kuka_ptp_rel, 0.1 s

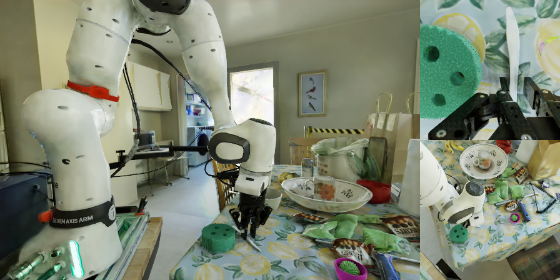R joints 6 19 6 -147 25 163 62, 407 100 19, -6 14 -99, 96 27 -2, 22. Camera 264 -482 355, 6 99 -8, 100 -7 -4

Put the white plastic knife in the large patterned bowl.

GRIP(22.4)
